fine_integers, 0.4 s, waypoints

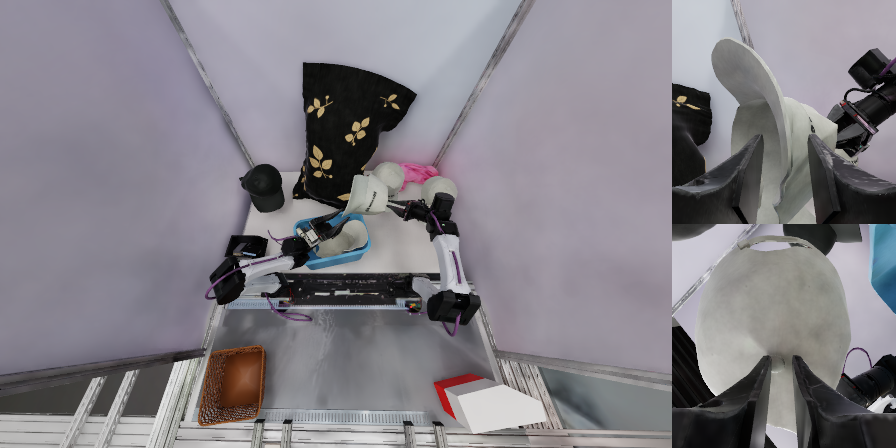R 283 -185 321, 63 72 -30, -63 23 -74, 16. L 185 12 394, 31 -70 65, -77 -58 -26, 32. Camera -166 17 955, 49 3 -87, 1 -100 -3
28315,-18532,32107,-14400,12087,-252,1640,18461,1245,39351,7930,-7403,21554,3207

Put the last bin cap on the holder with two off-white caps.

29561,-23262,36039,-16741,11368,-2661,0,16760,1569,36696,10679,-8926,21292,3252
